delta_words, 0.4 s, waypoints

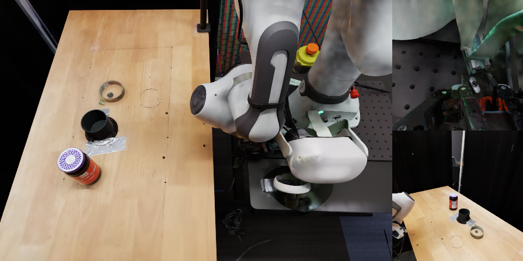R 244 713 337, 72 69 5, 9 -2 -100, 25. Camera 725, -1 89 46, 100 1 0

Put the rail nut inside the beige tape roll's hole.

R down 1 away 1 tipaway 0 close 25
